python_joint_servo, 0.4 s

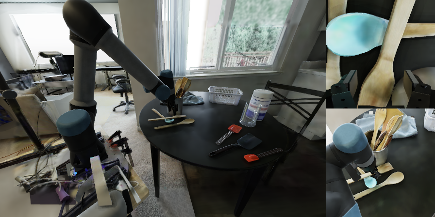R joints -200 -72 120 -148 -86 172, 556 -40 74, 18 0 -98, 20 98 4, 54. Camera 3 -568 496, 59 67 -46, 74 -67 -3
arm.servo_j([-3.483, -1.252, 2.086, -2.577, -1.508, 3.010])
arm.gripper.move(0.054)

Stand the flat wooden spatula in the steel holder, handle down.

arm.servo_j([-3.474, -1.128, 2.097, -2.720, -1.510, 3.001])
